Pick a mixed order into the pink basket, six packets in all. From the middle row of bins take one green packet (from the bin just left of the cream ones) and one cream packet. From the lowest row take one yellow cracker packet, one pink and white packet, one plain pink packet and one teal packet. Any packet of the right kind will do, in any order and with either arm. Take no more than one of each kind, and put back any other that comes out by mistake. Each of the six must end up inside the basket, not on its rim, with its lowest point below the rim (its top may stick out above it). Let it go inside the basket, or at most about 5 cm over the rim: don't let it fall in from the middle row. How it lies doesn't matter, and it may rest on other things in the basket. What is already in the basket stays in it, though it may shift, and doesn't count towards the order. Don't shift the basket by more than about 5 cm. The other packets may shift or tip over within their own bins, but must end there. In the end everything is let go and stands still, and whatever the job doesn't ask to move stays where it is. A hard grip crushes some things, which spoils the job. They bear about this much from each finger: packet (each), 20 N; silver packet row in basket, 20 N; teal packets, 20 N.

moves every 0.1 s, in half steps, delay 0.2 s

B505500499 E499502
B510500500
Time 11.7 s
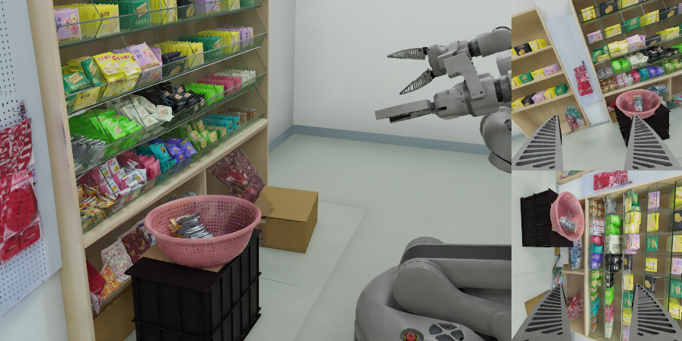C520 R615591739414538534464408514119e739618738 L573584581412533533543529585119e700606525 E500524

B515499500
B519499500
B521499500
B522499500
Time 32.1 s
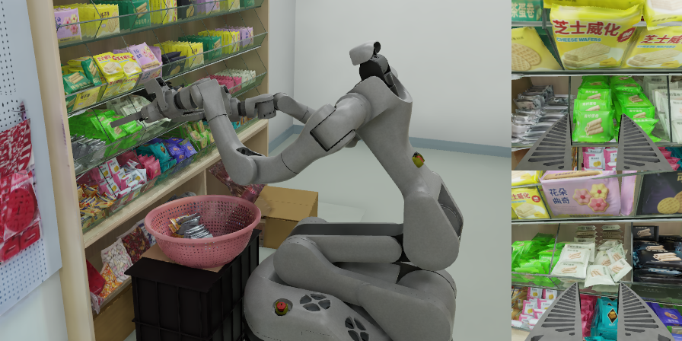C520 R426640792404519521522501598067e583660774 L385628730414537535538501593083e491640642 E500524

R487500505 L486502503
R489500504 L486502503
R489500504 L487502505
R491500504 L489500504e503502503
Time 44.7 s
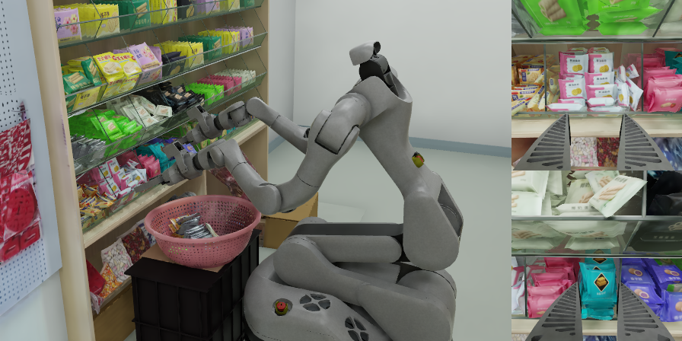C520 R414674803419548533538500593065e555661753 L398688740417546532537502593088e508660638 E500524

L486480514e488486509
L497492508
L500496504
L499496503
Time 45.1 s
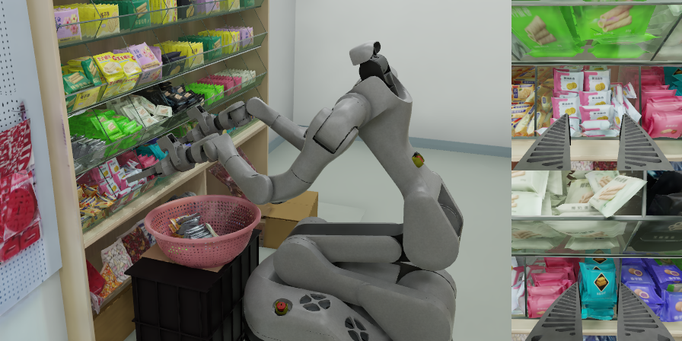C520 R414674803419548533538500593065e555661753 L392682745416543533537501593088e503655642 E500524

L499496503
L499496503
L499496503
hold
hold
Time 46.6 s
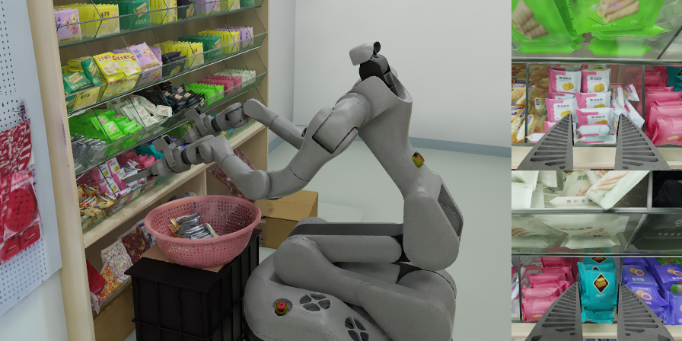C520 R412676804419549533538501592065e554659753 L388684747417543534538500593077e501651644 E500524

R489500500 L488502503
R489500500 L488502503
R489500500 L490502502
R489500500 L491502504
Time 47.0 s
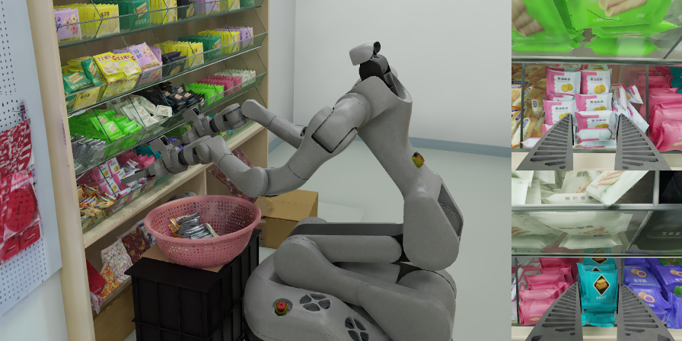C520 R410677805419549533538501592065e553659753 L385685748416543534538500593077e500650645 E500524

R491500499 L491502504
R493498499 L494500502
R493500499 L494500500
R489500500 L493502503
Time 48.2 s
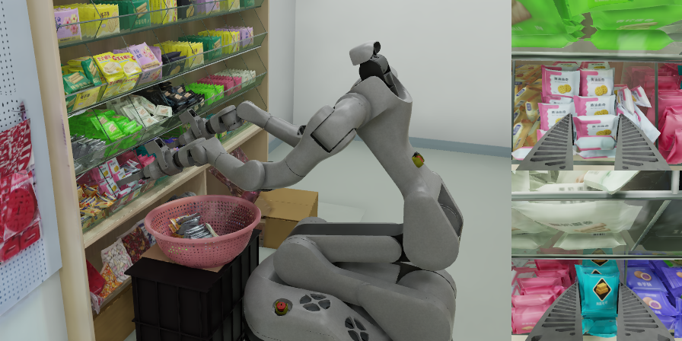C520 R406679806419549533538501592065e550657753 L380687749416543534537500593077e497645648 E500524

R497498497503500501495 L500498500500500500495
R497500499501500502495 L497500497500500500495
R497500499500500500495 L497500497500500500495
R499502498500500500495 L499502496500500500495
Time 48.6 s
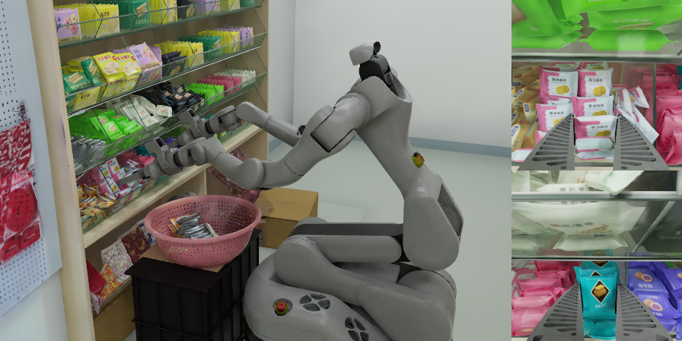C520 R406678806419548533538500592058e550657753 L381687750416543534537500593071e496644649 E500524

R499502498502500499495 L499500498500500500495
R500500500502500499495 L499502498500500500495
R499500498500500500495 L502502499500500500509
R499500498500500500495
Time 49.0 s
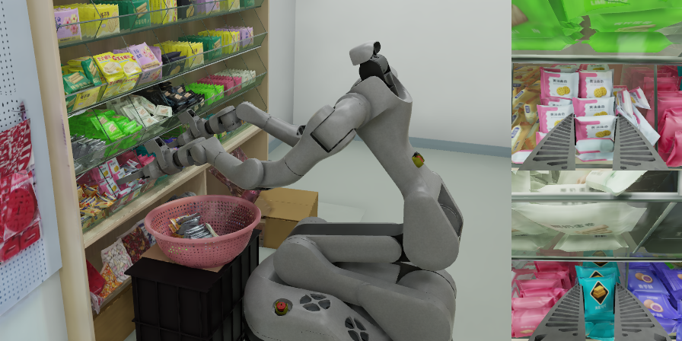C520 R406678806419548534538500592052e550657753 L380687750416543534537500593069e496644648 E500524

R500500500500500500495
R500500500500500500509
hold
hold
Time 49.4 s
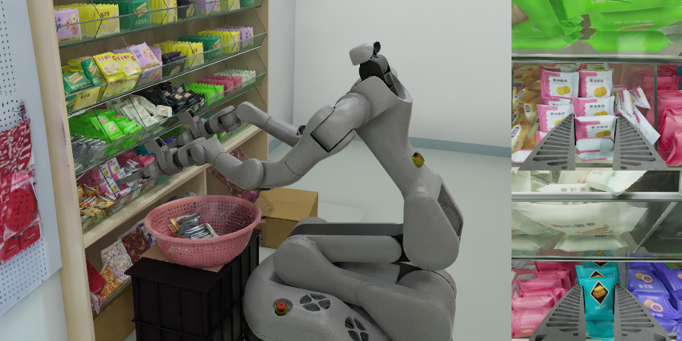C520 R405678806419548534538500592051e550657753 L380687749416543534538500593069e496644648 E500524

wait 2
R507494497 L500488500
R513488495 L502476499
R516490496 L503474497
R522494496 L502474495
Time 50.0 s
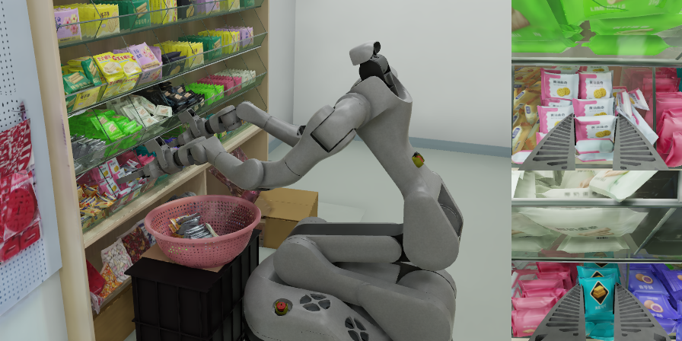C520 R406677805419548534538500592051e550657753 L381685750416543534538500593069e496644648 E500524

R526498494 L505478496
R527502493 L507480495
R526502494 L507482495
R525500497 L506484493
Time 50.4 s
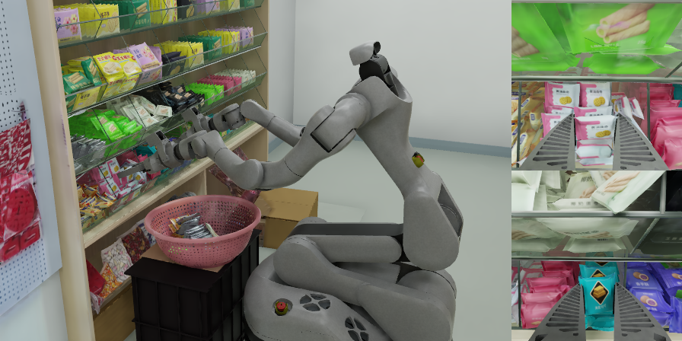C520 R410675804419548534538500592051e553659752 L382680749416542534538500593069e496645647 E500524

R519502499 L504488494
R514500499 L507490495
R511498500 L509492494
R509496501 L509494494
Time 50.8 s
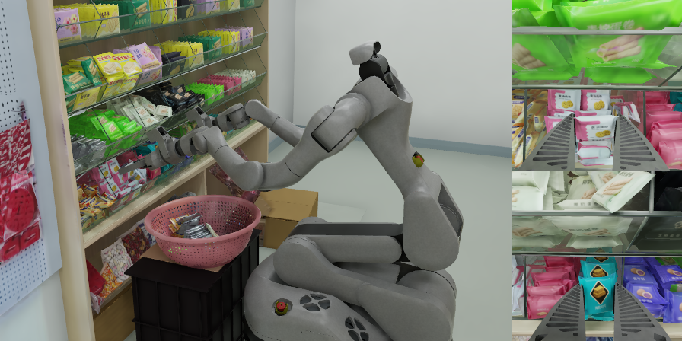C520 R413675802419548534538500592051e555661752 L383676749416542534538500593069e496645646 E500524

R507498501 L508494493
R507498501 L508494493
R506498500e507500512 L506496493
R506498500e508500514 L506498493
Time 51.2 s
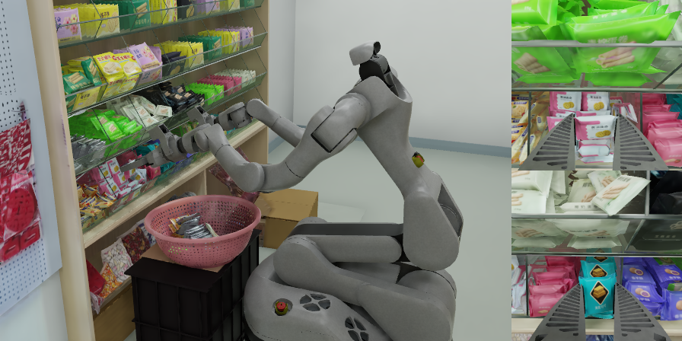C520 R415674802419548534538500592051e556661752 L385674748416542534538500593069e497646646 E500524

R506494504 L506498493
R503490503 L505498496
R504494500 L505496496
R507498501 L507496495
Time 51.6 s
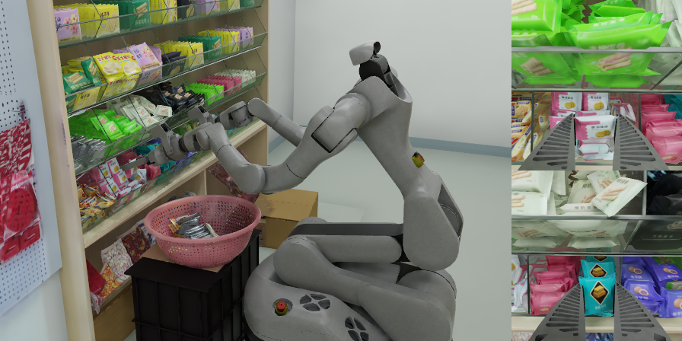C520 R416673801419548534538500592051e557661753 L386673748416542534538500593069e498647645 E500524

R507498501 L507496495
R505500502 L504498494
R505498502 L504496494
R507498501e507498512 L506496493
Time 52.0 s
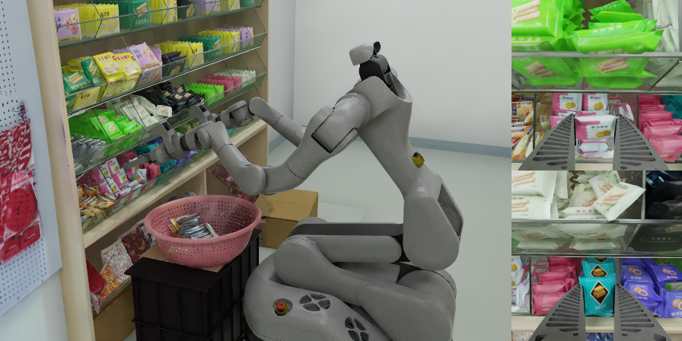C520 R416672801419548534538500592051e557661753 L387671747416542534538500593069e498648645 E500524

R507498501e508498514 L505498496
R504498505 L502502495
L500502496
L499502496
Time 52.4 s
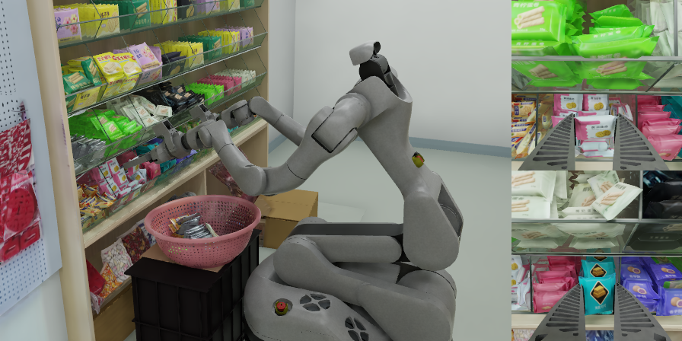C520 R417672801419549534538500592051e558661755 L388670747416542534538500593069e498649644 E500524

hold
hold
hold
hold
hold
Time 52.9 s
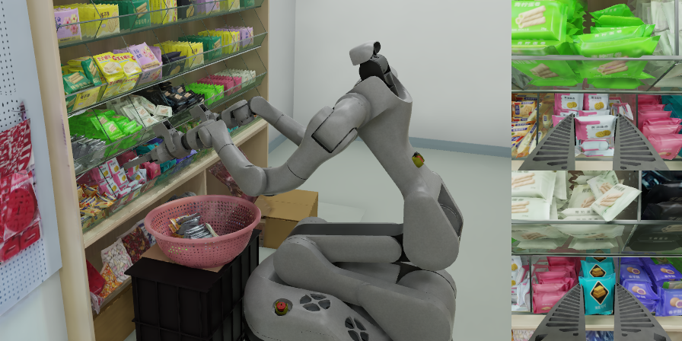C520 R417672801419548534538500592051e558661755 L388671746416543534538500593069e498649644 E500524

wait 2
L498500494e500502496
L493500477500498504500e500510478
L490504452500496511500e500520452
L494510431500496515500e503528428
L503518415498498516500e508532408
L520528410498500516500e513530393
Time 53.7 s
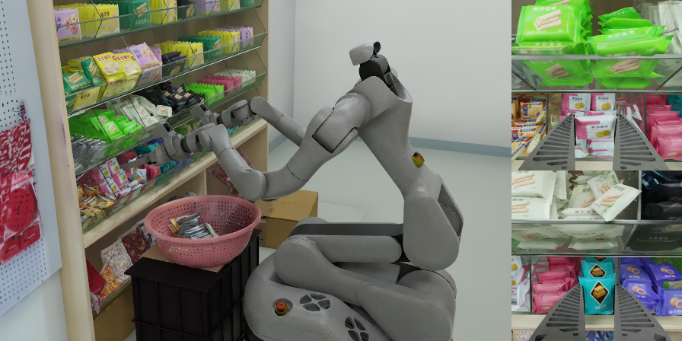C520 R417672801419548534538500592051e558661755 L387670740414539533536502593069e498651638 E500524

L543540414497504514500e517524381
L568554417496508510500e523514374
L592566422494510507500e527504375
L611576428494512500500e531492378
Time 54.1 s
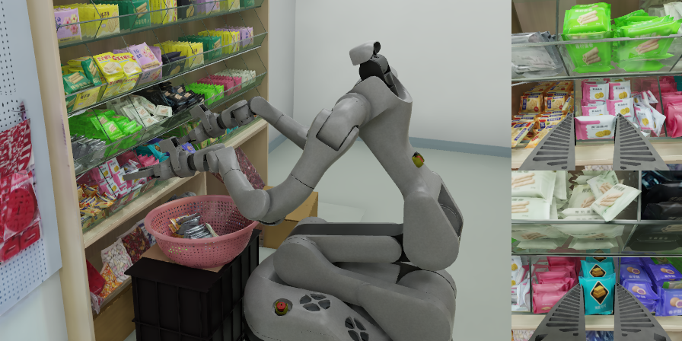C520 R417672801419548534538500592051e558661755 L394675725411530534538507592069e501656617 E500524

L623582431493514494500e531482384
L627580436494514490500e531472395
L623576442495514487500e527468412
L608564448495510487500e523468428
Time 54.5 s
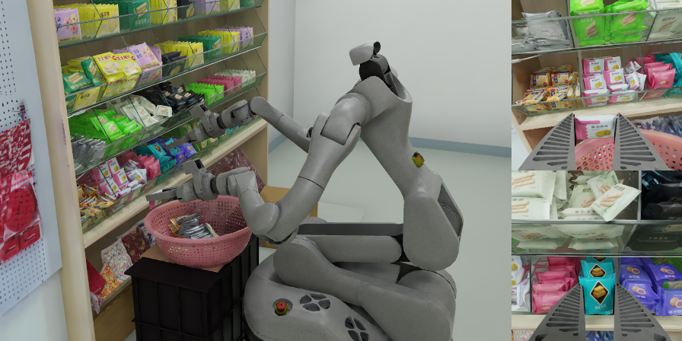C520 R417672801419548534538500592051e558661755 L417690712415532541546509588069e506654594 E500524

L584548458496506489500e519474449
L552528475500504494500e511484470
L523514488e505492485
L507504497
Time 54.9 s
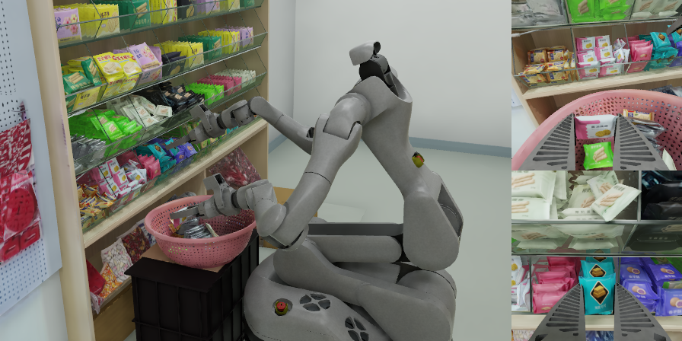C520 R417672801419548534538500592051e558661755 L436701703420540546553508585069e510649582 E500524

L505500502
L505500502
L505500502
L503498503
hold
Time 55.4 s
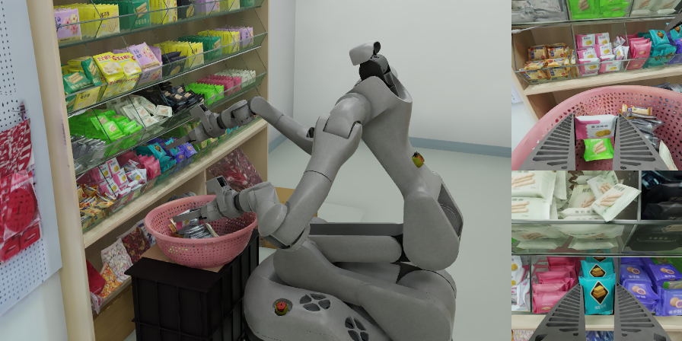C520 R417672801419548534538500592051e558661755 L437702702421541546553507585069e511648580 E500524

hold
R501498491503498501500e509502505
R503496460510494504500e530512511
R513504415517486506500e560522521
R533528366519480503500e585526530
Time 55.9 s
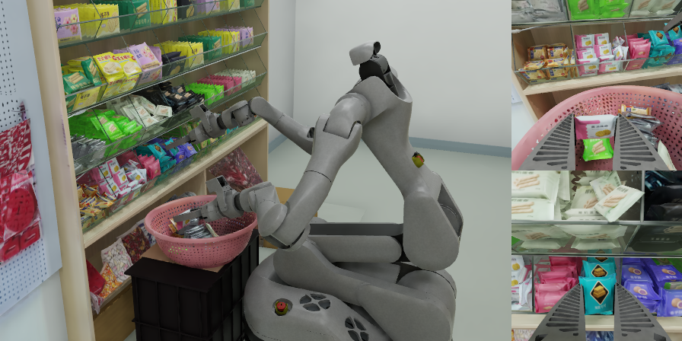C520 R417671799418547533537499593051e560662756 L437702702421541546553507585069e511648580 E500524

R562562327513476501500e605524536
R598596303503474497500e618518537
R632620303493476488500e620506536
R650622326489480483500e608496532
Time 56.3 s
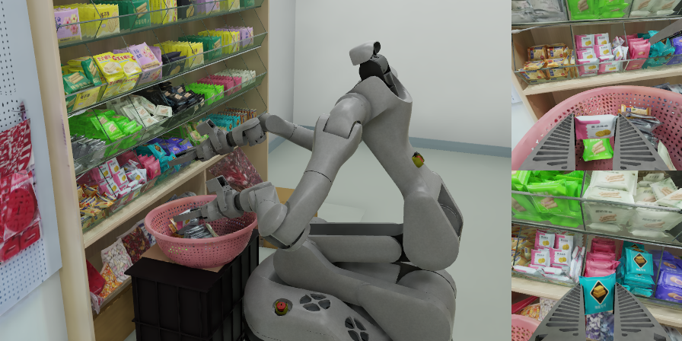C520 R426680766413542524522490597051e577666761 L437702702421540546553507584069e511648580 E500524

R637600370487486484500e588490525
R593564426490492487500e554490517
R538524476498498494500e520496507
R507504497
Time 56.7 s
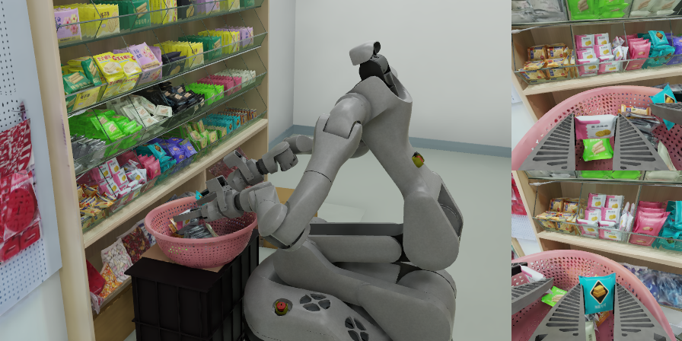C520 R452702733416553508508497600051e596667767 L437702702421540546553507584069e511648580 E500524

hold
hold
hold
hold
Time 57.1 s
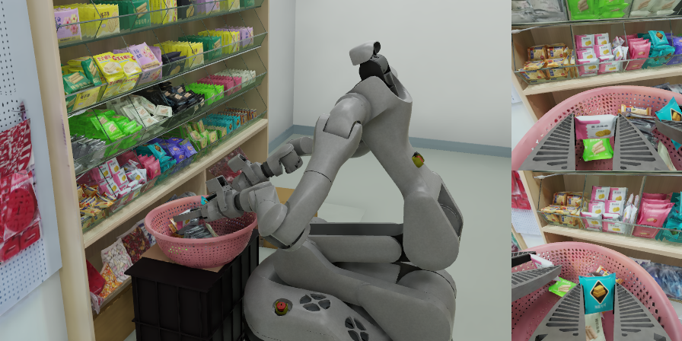C520 R455704731416554508508498600051e598666767 L437702702421540546553507584069e511648580 E500524

hold
R500498500500500500528 L500500500500500500516
R500498500500500500528 L500498500500500500516
R500498500500500500515 L500498500500500500509
hold
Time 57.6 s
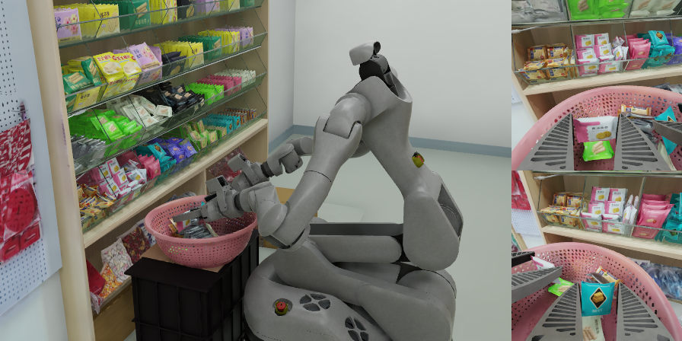C520 R455704731416554508508497600070e598666767 L438702702421540546553507584079e511648580 E500524

hold
hold
L481492501501500502500e499502503
L431470506506498509500e501508508
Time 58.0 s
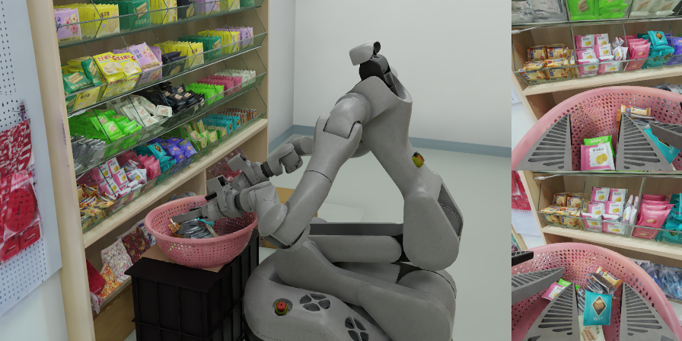C520 R455703731416554508508497600078e598666767 L438701703421540546553507584083e511648580 E500524

L371448502512494514500e505520517
L331440482515488516500e510530524
L317448451514484514500e515536526
L324470422513484510500e519538527
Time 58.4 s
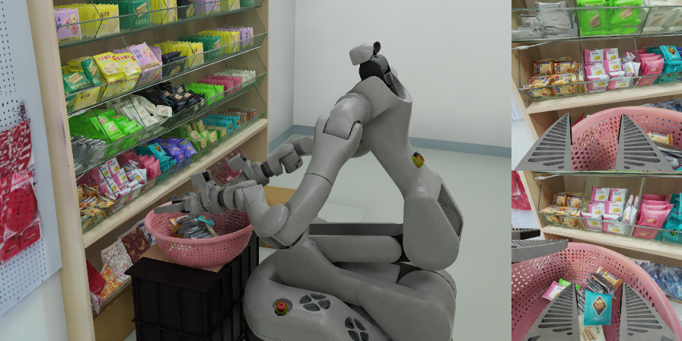C520 R455703731416554508508497600078e598666767 L418692702417531546550506586083e511650582 E500524

L354500404510484503500e520534524
L394522409508486499500e519528520
L443526439505492496500e514520514
L481518475e509510505
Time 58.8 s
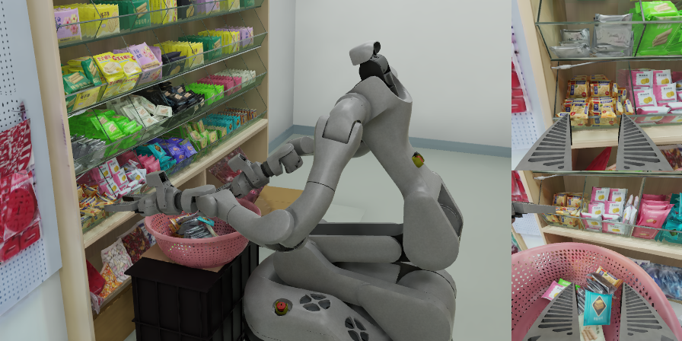C520 R455703731416554508508497600078e598666767 L384684685410521539540502592083e514656586 E500524

L499512496
L503508501
L503506501
L503506501
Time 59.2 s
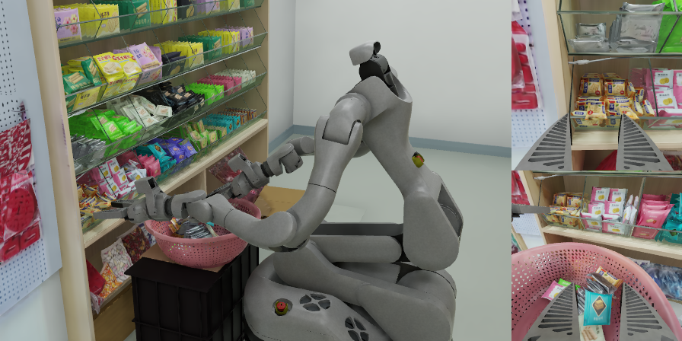C520 R455703731416554508508497600078e598666767 L379686680409521537538500593083e516658587 E500524

L503506501
L500504500
hold
R481492512499502503500e492502497
R434468546501508513500e473510485
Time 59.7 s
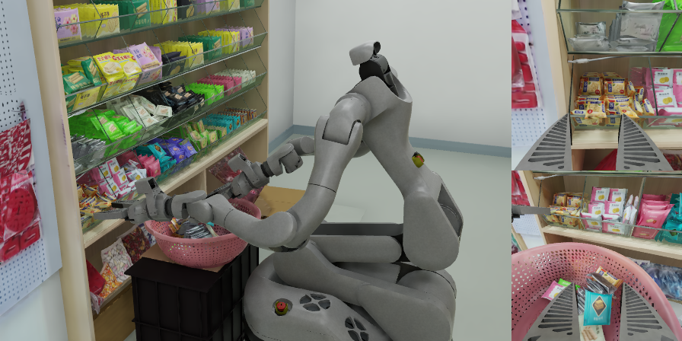C520 R455703731416554508508497600078e598666767 L379687680410522537538500593083e516658588 E500524

R381440591504514522500e447518470
R349418623504520526500e424520455
R349418638501522525500e410516448
R367432635499520520500e409510444
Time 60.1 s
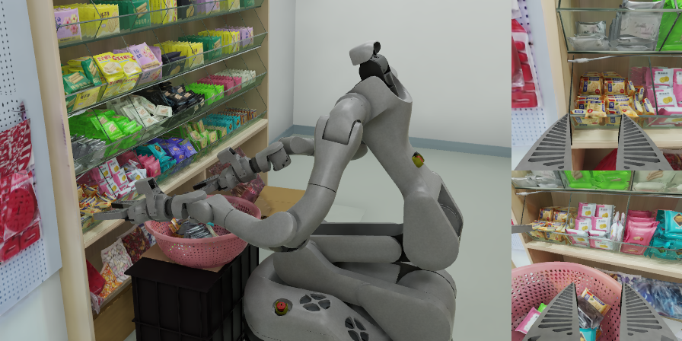C520 R439695745412545515515496599078e591668763 L379687680410522537538500593083e516658588 E500524

R393452616497518514500e416502445
R426476584497512508500e433498456
R456490546497506503500e458496471
R480498514e482498488
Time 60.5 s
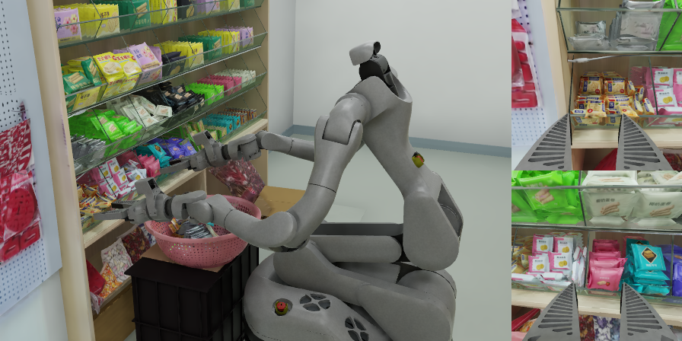C520 R415683772410533528529499596078e575670753 L379687680410522537538500593084e516658588 E500524

R494500500
hold
hold
hold
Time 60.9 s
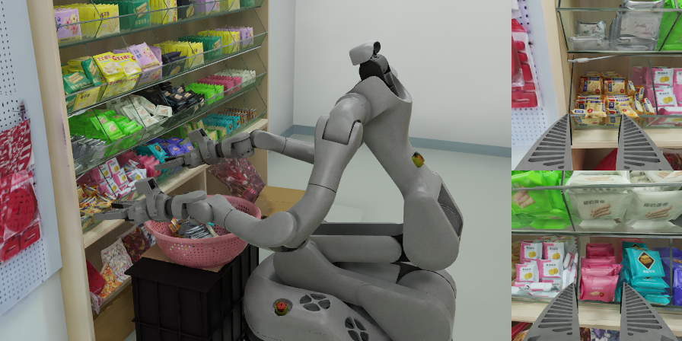C520 R411682776410533529531501595078e570670750 L379687680410522537538500593084e516658588 E500524

R493502505 L494502502500500500495
R488504507 L491504504500500500495
R484500504 L488502507501500502495
R484500502 L486500508503498501495
R482500503 L486500508503498501495
R483500505 L486498508501500502495
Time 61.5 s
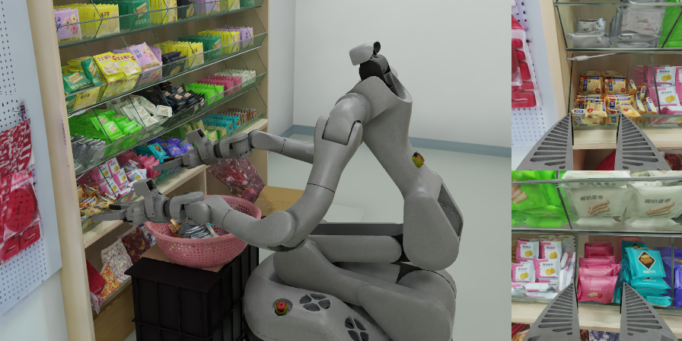C520 R409683777410533530531500595078e569669750 L377689680409522536538501593076e514658589 E500524

R484498502 L485498506500500500495
R484500502 L485496506500500500495
R479502502 L484502509500500500495
R477502503 L482504509500500500495
